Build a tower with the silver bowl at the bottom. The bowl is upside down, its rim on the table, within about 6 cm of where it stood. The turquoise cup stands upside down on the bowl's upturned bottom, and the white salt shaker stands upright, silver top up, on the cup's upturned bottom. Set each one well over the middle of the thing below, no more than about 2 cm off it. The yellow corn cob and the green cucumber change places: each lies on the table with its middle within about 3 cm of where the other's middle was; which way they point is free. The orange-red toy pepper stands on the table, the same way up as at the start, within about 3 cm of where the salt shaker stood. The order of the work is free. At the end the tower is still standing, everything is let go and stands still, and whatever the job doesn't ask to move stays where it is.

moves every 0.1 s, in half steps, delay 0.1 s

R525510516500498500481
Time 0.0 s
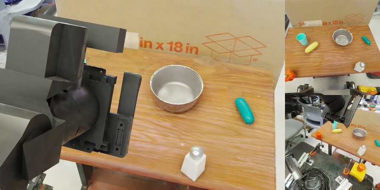C549 R487604327522567571596499471074

R547520531500496500481
R549522533498496499492
R553526541500490500509
R554524543502486501500
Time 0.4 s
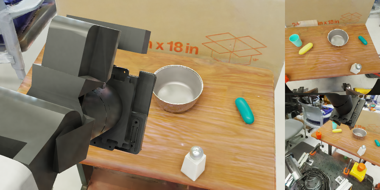C549 R495608330523569569595499470055

R562522552504486501500
R570528552504486499500
R566532553504484499500
R564532550504482499500
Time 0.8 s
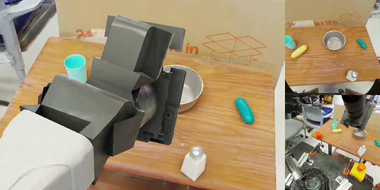C549 R506613336519569570596500473055

R566532551504484499500
R569532550507484498500
R569534548507484498500
R570538546506484500500
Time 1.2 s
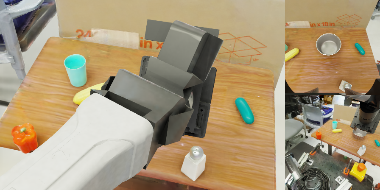C549 R518619342516568572598500478055

R570540546506484500500
R568540545506484500500
R567542543506484500500
R567544541507484498500
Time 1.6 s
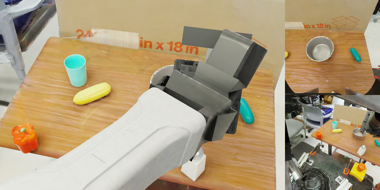C549 R530625349512566574599501483055

R567548541507484498500
R566552538506484500500
R566554538506484500500
R564554536508486500500
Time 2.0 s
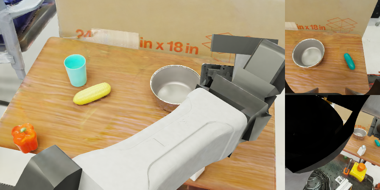C549 R542632354508564576599501488055

R563556533509486498500
R557556532508486500500
R550552529506488500500
R540546527506488500500
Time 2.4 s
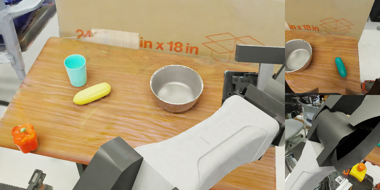C549 R553639359506561579600500492055

R520532516504492501500
R512530516504492501500
R509528517502494501500
R513532520502494501500
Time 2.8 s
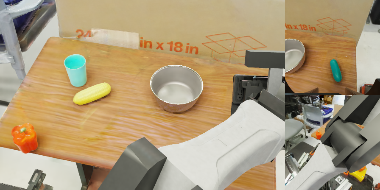C549 R556642362504559581600500495055

R511536518
R507538512
R505538510
R505536510501496504500
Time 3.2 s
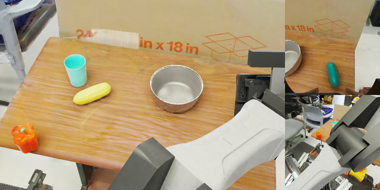C549 R558644364504558581600499496055

R505536512
R503532509
R503528505
R499524502
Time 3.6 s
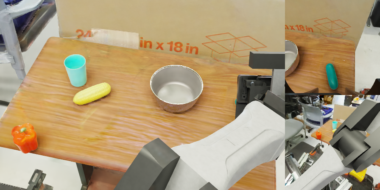C549 R559646366503558582600499497055

R500522500
R500522500
R500520500
R501516498
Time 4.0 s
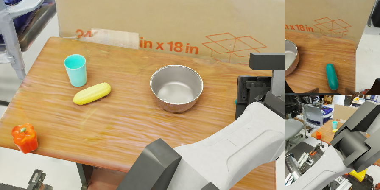C549 R559647366502558582600501497055

R500506500
hold
hold
hold
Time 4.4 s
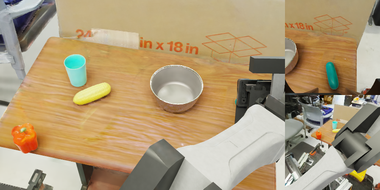C549 R559648366501558581600501498055

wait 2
R499514518
R499526537
R502538549
R495546551
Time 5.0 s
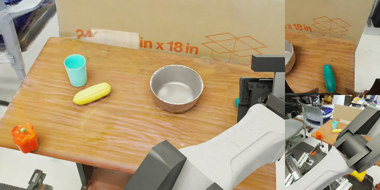C549 R562650369502557582600499498055

R487540544495504503500
R486530533494504505500
R490518520494506505500
R495512509494506505500
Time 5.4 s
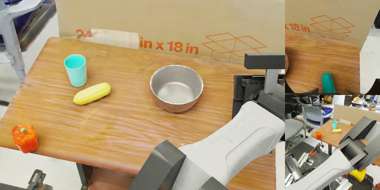C549 R561654376501556583600499499055

R496514499494506505500
R492518498492504506500
R490520497492504506495
R491520495492504506495
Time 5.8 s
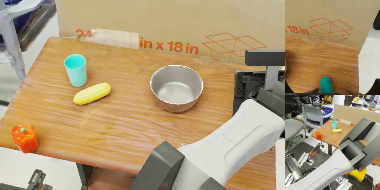C549 R562654377502555583600498498053

R489520495492504506491
R487520494492504506491
R489518495494504507491
R488516497494502505491
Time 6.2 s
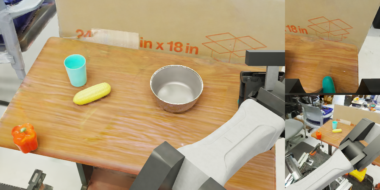C549 R561654377503557582600499497038

R491514495497500503491
R495512494497500503491
R497510495498500501491
R500500500500500500491
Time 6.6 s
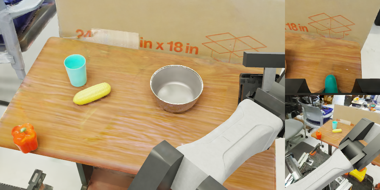C549 R560656376502558581600501497022

R502498501500500500491
R502498501500500500491
R502498501500500500495
R500498500500500500491
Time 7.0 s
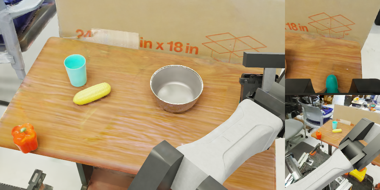C549 R560656376502558581600501497019

R502498501500500500495
R502498501500500500495
R501484498501500498495
R501468496501500498505
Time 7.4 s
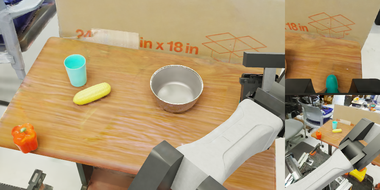C549 R560656376502559581600501497018

R500442492
R501416490
R504418493
R509426498506500493500
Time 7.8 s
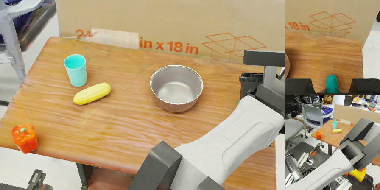C549 R559653375501561580600503496018

R507444498506500493500
R505452497506500495500
R508448500508500494500
R510448501509500492500
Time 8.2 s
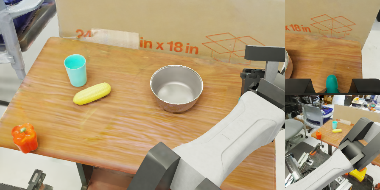C549 R559653375500561579600504496018

R510448503509500492500
R507452504509498492500
R503470503506498495500
R501494502
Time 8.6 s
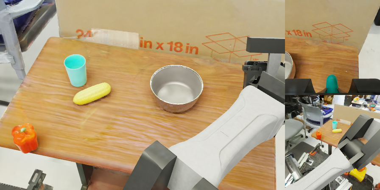C549 R559645375502558581600501496018

R499512502
R499514502
R500514500
R502514501
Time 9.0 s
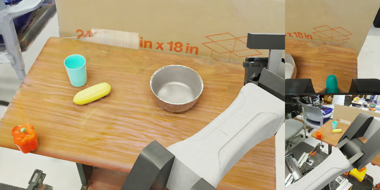C549 R559644376502558581600501497018

R502514501
R502514501
R502514501
R502514501
R502512501
